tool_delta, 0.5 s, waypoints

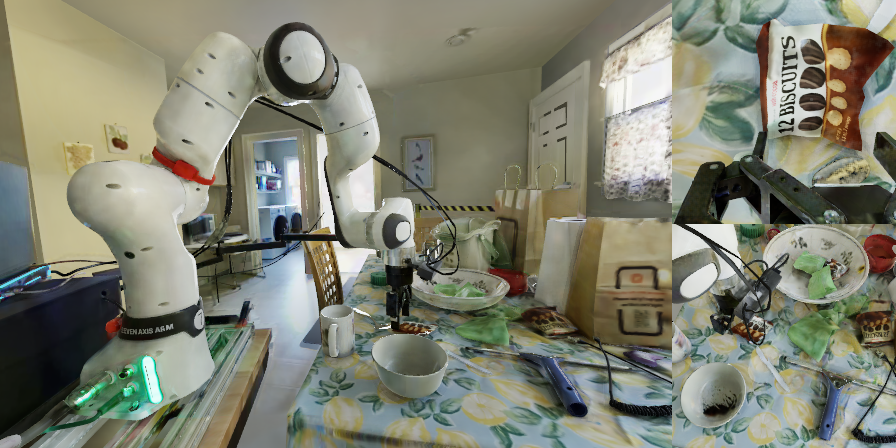R 163 353 720, 0 100 -1, -51 -1 -86, 88. Camera 377, 0 9 100, 100 5 0

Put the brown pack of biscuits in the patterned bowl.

R502492520501499502500
